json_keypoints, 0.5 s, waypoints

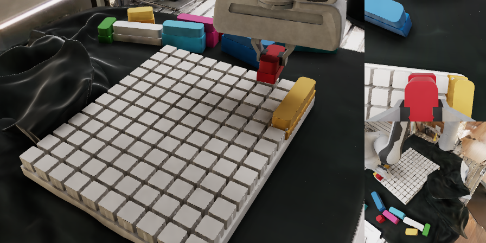R 599 -154 99, -1 -1 -100, 9 -100 1, 19. Camera 73 -330 425, 62 44 -65, 53 -84 -6
{"arm": {"points": [599.7, -152.6, 219.0, 597.0, -134.7, 98.8, 600.6, -173.5, 99.2]}}

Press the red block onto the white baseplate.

{"arm": {"points": [595.1, -148.7, 202.9, 595.6, -139.4, 82.8, 595.1, -159.4, 83.0]}}
